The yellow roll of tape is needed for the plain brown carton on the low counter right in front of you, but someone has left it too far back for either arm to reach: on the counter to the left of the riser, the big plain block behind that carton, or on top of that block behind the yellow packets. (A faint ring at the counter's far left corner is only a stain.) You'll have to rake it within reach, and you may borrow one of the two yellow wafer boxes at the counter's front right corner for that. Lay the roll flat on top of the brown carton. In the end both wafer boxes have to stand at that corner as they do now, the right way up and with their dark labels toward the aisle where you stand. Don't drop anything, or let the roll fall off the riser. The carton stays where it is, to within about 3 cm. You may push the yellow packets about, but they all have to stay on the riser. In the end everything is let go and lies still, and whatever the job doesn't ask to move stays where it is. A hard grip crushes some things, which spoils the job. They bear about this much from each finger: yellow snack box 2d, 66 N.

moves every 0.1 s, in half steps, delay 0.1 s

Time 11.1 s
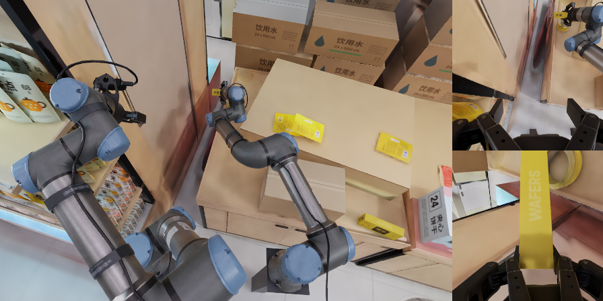C558 R494782538472568568495570429041 L420667387505588548600498493088

hold
hold
R507516505
R515534505501504498490
R521558507501504496490
R521568505501506496490
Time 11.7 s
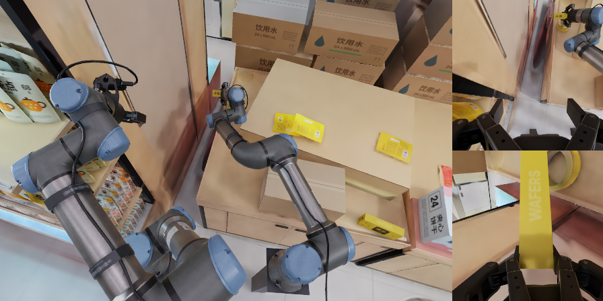C558 R495785539474568569495570429041 L420667387505588548600498493088

R513562505
R508552503
R503544499
R501544496
R500526483
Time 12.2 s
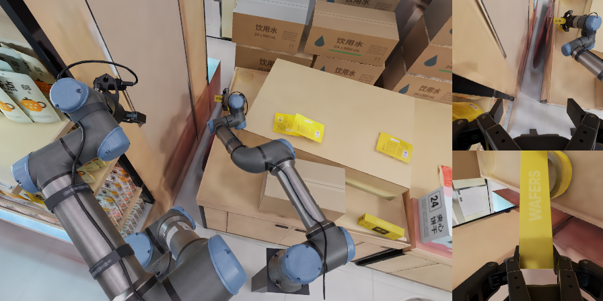C558 R497797539476567570494571430041 L420667387505588548600498493088

R497510472
R495496458
R494488456
R496488452
R496488452
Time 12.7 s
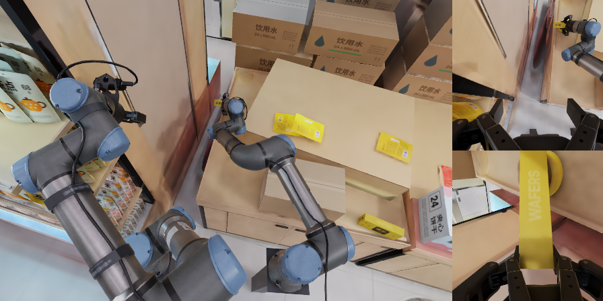C558 R497799530476568570494571429041 L420667387505588548600498493088

R496490452
R496490452
R496488452
R496488452
R496488452
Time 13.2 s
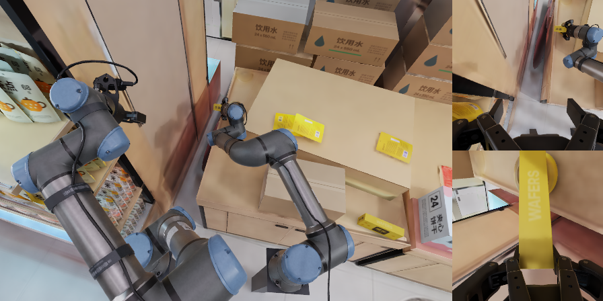C558 R496798519476568570494571429041 L420667387505588548600498493088

R494488451
R494490451
R494488451
R497468467
R500444483
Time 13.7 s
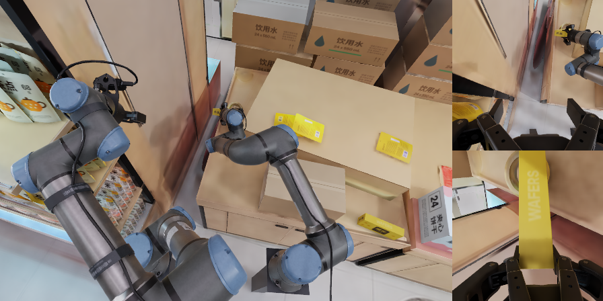C558 R495796509476568569494571429041 L420667387505588548600498493088

R505444534501502503490
R512462570
R516482605502504505490
R521498605501504504490
R519502608500504506490
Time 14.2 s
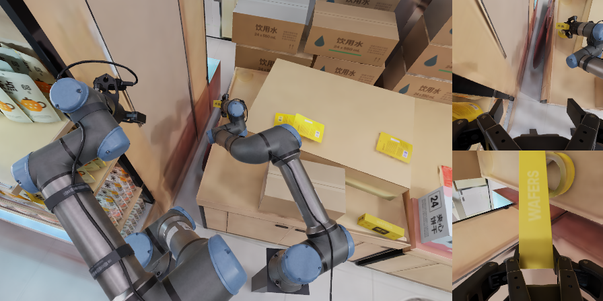C558 R497787524476566571491571430041 L420667387505588548600498493088

R520500607500504506490
R515500586
R514504564
R506504532
R504504514
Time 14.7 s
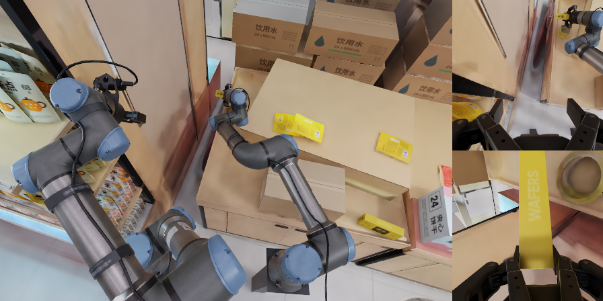C558 R500787542475565572488571431041 L420667387505588548600498493088

R501504498
hold
hold
hold
hold
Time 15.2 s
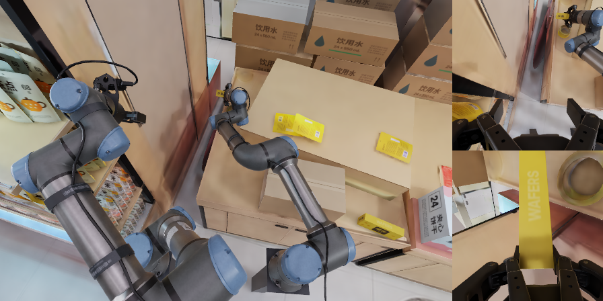C558 R500787541475566571488571430041 L420667387505588548600498493088

R501504498499492502490
R502510494497482503490
R505528493497480503490
R505548493496484501490
R503554497498494499490
R503550499
